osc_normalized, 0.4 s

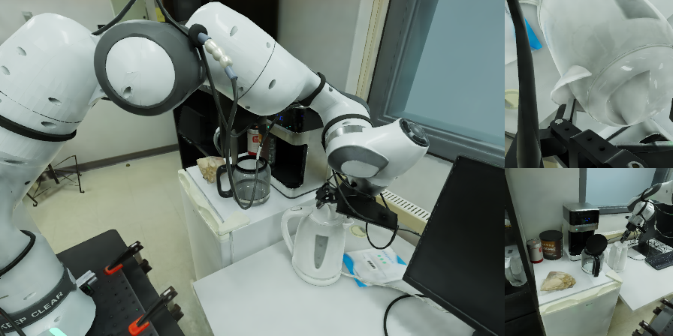R 669 -231 105, 14 44 -89, -61 74 27, 88. Camera 110 -490 576, 59 64 -50, 74 -68 0

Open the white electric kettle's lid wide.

[-0.021, 0.038, -0.012, 0.000, 0.000, 0.000, -1.00]
